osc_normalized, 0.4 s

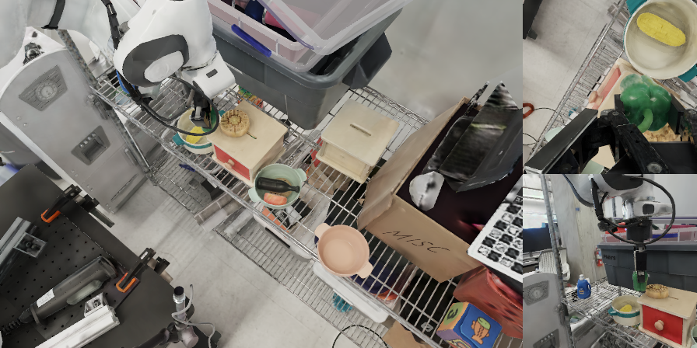R 673 -27 186, 3 2 -100, 82 57 3, 43. Camera 365 -455 891, 34 30 -89, 64 -77 -1

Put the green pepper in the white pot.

[0.003, -0.001, -0.001, -0.002, -0.008, -0.012, 0.95]
